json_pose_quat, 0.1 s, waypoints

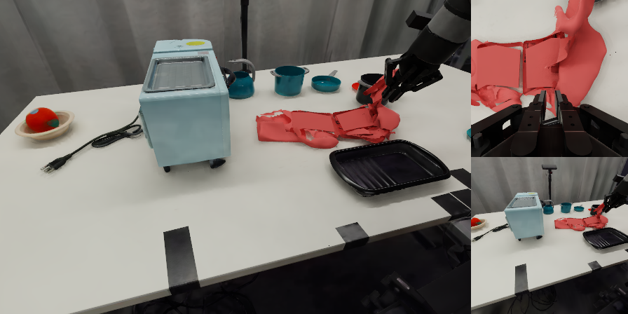R 528 -165 142, 33 6 -94, -48 -85 -22, 13. Camera 150 406 405, 73 -28 -63, -38 -92 -3
{"arm": {"position": [0.528, -0.165, 0.142], "rotation": [0.074, -0.950, 0.264, -0.152], "gripper": 0.013}}

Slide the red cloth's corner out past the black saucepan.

{"arm": {"position": [0.560, -0.160, 0.142], "rotation": [-0.020, -0.963, 0.251, -0.100], "gripper": 0.000}}
